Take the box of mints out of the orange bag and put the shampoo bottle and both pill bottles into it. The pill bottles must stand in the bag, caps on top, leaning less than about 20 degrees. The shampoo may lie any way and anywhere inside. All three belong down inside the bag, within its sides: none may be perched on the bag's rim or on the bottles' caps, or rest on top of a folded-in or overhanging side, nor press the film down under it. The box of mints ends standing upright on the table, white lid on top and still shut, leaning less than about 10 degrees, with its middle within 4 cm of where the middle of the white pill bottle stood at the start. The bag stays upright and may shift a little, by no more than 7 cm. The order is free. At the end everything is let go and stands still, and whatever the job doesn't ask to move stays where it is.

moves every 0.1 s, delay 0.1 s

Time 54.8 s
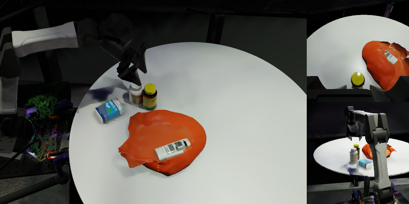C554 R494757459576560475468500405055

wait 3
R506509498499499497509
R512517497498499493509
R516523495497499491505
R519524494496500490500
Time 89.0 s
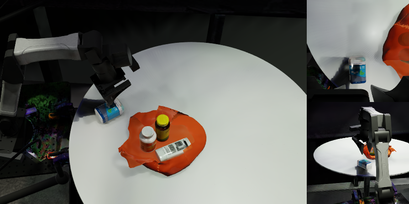C554 R461770447519598510551499414060

R499505499499499503500
hold
hold
hold
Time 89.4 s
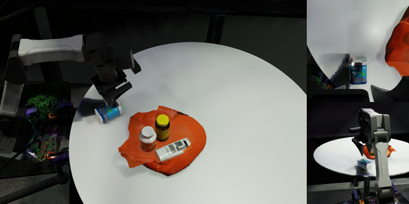C554 R461772447517598510552500414060

hold
hold
R502513501498500502514
R504526502497499505514
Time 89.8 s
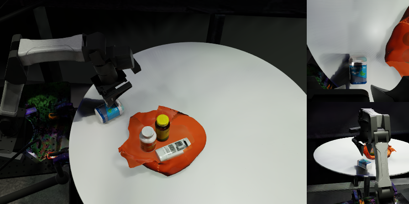C554 R461772447517598510552500414063

R504526502497499505507
R505532501496500505500
R506532500496500504500
R508530500496500503500
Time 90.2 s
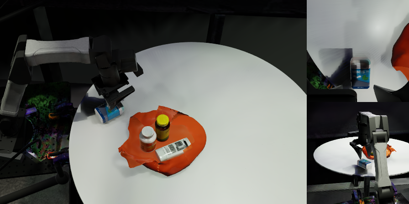C554 R461777448510599509553502415074

R508524500496500501500
R508522499497501501500
R506520499497501501500
R507520499497501501500
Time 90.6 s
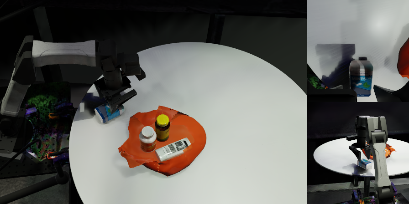C554 R461783449506600506554502416074

R506520499497501501500
R505519500497501501500
R505518499
R505519499498502501500
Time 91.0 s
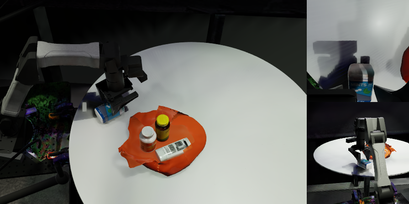C554 R462786449504600504555502417074

R504518499
R504515499
R503512498
R503510499
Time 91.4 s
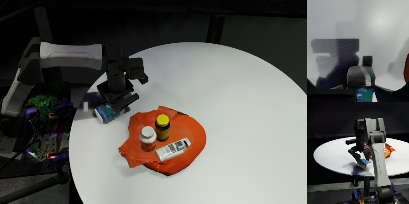C554 R462788449503600504555502417074

R503509499
R503509498
R502507499
R502505499
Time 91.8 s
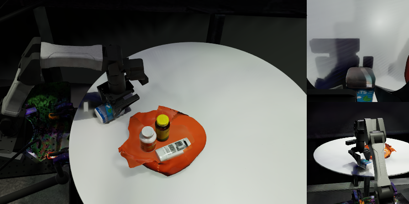C554 R463790449503600503555501417074

R502503500
hold
hold
hold
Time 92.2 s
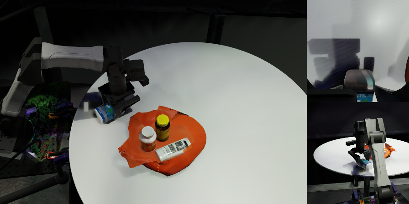C554 R463791449504600503554501416074

hold
hold
R499499500499499500460
R499499500499499500460
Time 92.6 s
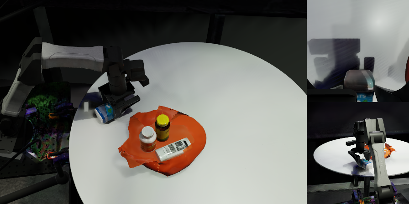C554 R463791449504600503554500416067

R499499500500499500460
R499499500500499500460
R499500500500499500460
R499500500500500500460
